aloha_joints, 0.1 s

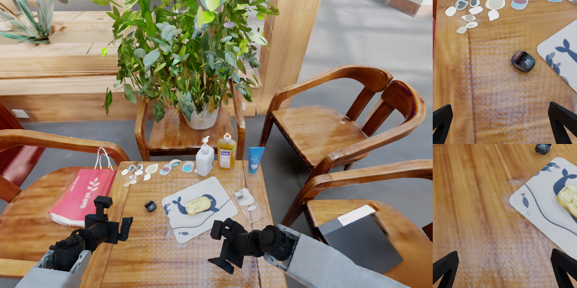R joints -16 -39 58 113 -19 -37 20, 387 60 137, 20 71 -67, 96 -27 1, 89. L joints -25 35 7 -111 33 38 2, 473 390 132, 73 -10 -67, -14 -99 0, 89. Torso joints -395. Base. Camera 159 59 829, 69 0 -72, 0 -100 0
[-0.442, 0.606, 0.115, -1.939, 0.572, 0.663, 0.030, 0.99, -0.273, -0.689, 1.010, 1.965, -0.337, -0.641, 0.356, 0.98, -0.395, 0.000, 0.000, 0.000]

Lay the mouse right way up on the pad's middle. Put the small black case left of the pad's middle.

done
